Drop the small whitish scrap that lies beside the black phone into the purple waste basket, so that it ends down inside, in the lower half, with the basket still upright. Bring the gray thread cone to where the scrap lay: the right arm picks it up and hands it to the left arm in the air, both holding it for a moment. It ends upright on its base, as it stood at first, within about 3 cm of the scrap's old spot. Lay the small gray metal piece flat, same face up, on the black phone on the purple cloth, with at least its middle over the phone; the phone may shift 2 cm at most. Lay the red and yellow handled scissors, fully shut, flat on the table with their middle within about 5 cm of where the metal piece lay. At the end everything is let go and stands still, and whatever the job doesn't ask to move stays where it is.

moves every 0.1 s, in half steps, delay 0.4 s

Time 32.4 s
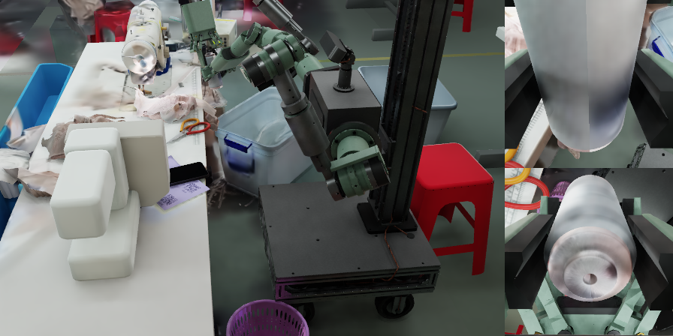C536 R460690658524591466583500556040e474645746 L460701656459568561583500555044e515628532

hold
hold
hold
hold
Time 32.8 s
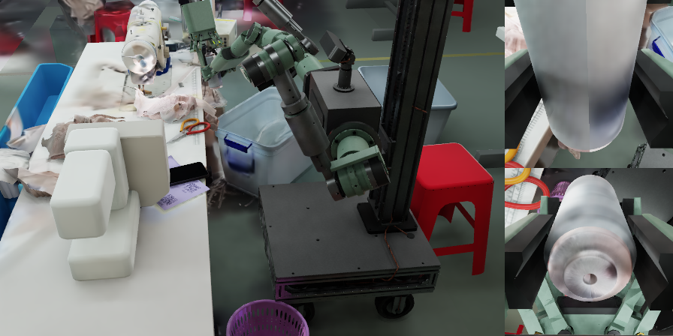C536 R460690658523591466583500556040e474645746 L460701656459568561583501555044e515628532

hold
R500500500502500499520
R500500500502500499520
R500502500500500500519
R500500500500500500508
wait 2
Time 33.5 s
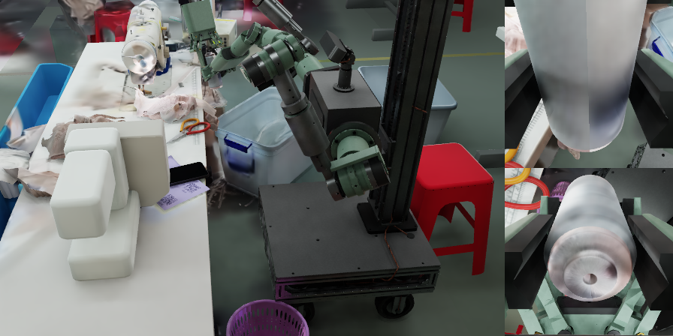C536 R460690658524591466583499556046e473645746 L460701656459568561583500555044e515628532

hold
R498496504 L502496496
R494490509 L505490492
R491484513 L509486487
R491480515 L511482484
R491478515 L511480484
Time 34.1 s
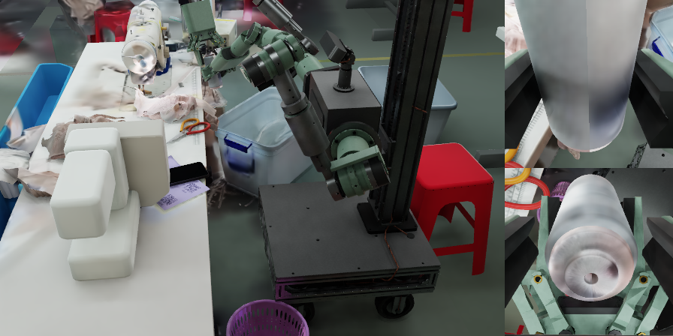C536 R459690658524591466583499556058e473645746 L460701656459568561583500555044e515628531

R490478514 L511480484
R491480513e492506495 L511480484
R492480514e492506495 L511480484
R491480515 L511480484
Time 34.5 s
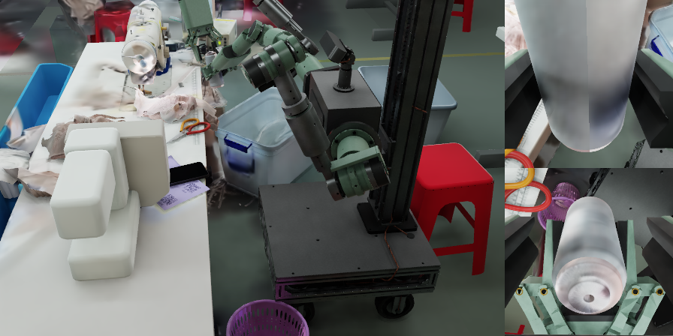C536 R457686661524591466583499556058e473645746 L462698654459568561583500555044e516627529

R492488510 L508486490
R498496501 L502494496
hold
hold
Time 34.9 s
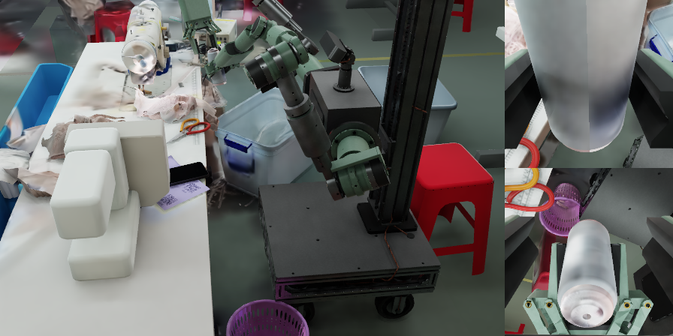C536 R456682664524591466583499556058e473645744 L464694650459568561583500555044e517626525

hold
L503502493501502497490e492504491
L510506475502506492490e475514464
L519506451503510486490e453530428
L523510424503514482490e437552395
L526512399506518480490e432574368
